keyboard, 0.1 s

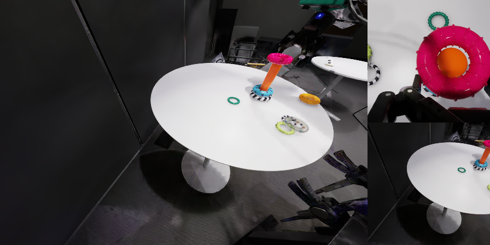R 447 177 557, -49 86 -14, -26 1 97, 85. Camera 364, 1 73 69, 100 -1 0

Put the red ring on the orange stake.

> f6 s1 x27
